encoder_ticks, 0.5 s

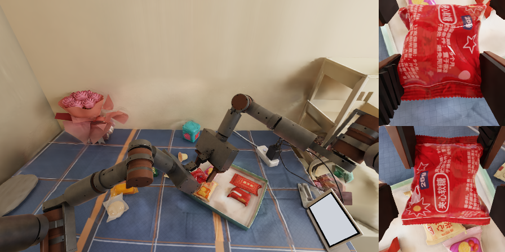R joints -18 79 35 -52 86 94 -77, 592 -50 117, -28 40 -87, 82 57 -1, 71. L joints -126 -94 149 -106 -17 93 -28, 565 -7 102, 32 -46 -83, -82 -58 0, 54. Torso joints 426. Base. Camera 144 0 639, 82 0 -58, 1 -100 1
1840,2947,2441,1460,3030,3123,1172,71,614,976,3745,840,1853,3103,1732,54,426,0,0,2048

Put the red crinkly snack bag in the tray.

1836,2950,2439,1461,3029,3115,1169,51,614,976,3745,839,1851,3102,1732,51,426,0,0,2048
